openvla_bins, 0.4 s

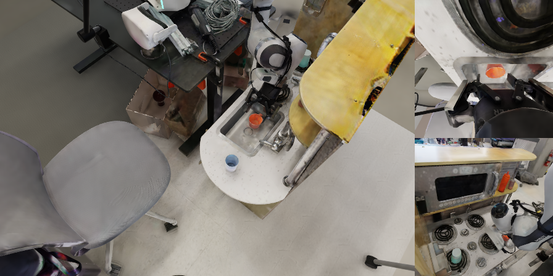R 201 -90 1109, -33 74 59, 78 56 -26, 77. Camera 934, 0 -45 -89

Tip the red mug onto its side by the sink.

126 134 136 128 128 128 225
